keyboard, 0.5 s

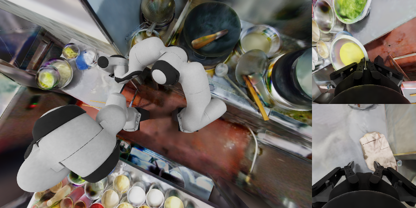R -421 830 410, -21 93 28, 49 -15 86, 67. L -546 742 -245, 23 94 -25, -59 34 74, 4. Camera 864, -7 99 12, 100 7 0

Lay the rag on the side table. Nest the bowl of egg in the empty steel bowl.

R> r3 z2 L> d14 f7 s58 q10 x4
